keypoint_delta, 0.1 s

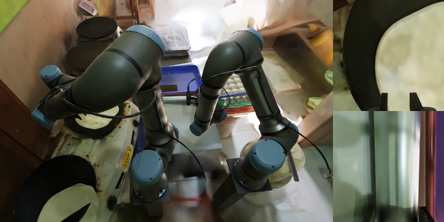R 207 971 839, -1 79 62, -2 -62 79, 52. L -448 804 582, 2 100 7, 56 -7 82, 28. Camera 1013, 0 80 61, 100 0 0

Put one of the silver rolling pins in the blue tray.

R500500501499474531501525466 L500500500498500496503500504
